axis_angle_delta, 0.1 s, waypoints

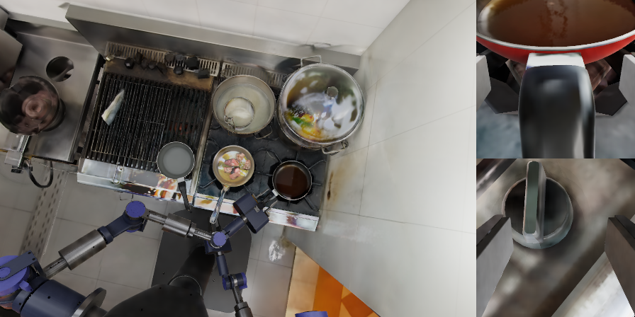R 235 -36 -100, 83 42 -37, 0 67 75, 45. L 408 -288 72, 68 -61 -41, -67 -74 -1, 62. Camera 388 -138 1240, 14 3 -99, 19 -98 0

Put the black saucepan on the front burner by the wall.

right position: -0.1 -0.1 -0.1; rotation: 0.18 -0.17 0.97 0.6; gripper: 4.5
left position: -0.7 0.8 3.0; rotation: 0.39 0.19 -0.90 0.4; gripper: 6.1
